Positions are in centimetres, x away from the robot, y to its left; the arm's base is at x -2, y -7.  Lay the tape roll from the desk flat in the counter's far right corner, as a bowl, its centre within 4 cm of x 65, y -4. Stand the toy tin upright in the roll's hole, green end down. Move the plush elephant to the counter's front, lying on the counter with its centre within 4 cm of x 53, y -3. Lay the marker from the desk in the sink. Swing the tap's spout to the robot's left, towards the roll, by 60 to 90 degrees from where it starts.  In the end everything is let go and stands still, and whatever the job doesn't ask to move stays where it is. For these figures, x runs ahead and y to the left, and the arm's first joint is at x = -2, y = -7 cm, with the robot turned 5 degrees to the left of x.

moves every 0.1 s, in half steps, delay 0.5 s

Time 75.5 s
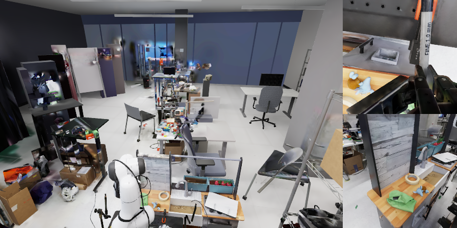C523 R420827521509600498401509494010e435671454

R573494551508476502490
R576496553508472502490
R587498558508468502490
R571498551508476502490
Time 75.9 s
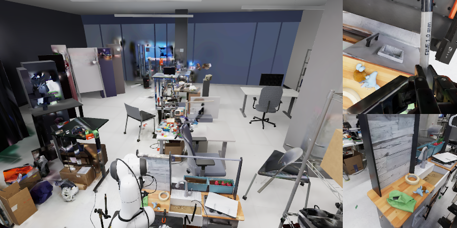C523 R431827524508600498402508480010e437671455

R575502552508476502490
R578508554508472502490
R589510559508468502490
R575508552509476500490
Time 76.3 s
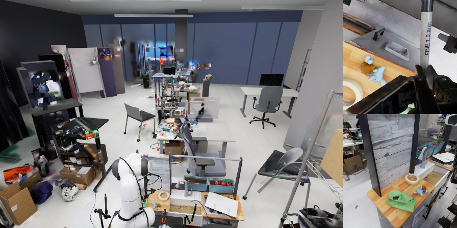C523 R441827528507600499406507466010e440672457

R576514553509476500490
R575520555509474500490
R584524557509470500490
R573520551509476500490
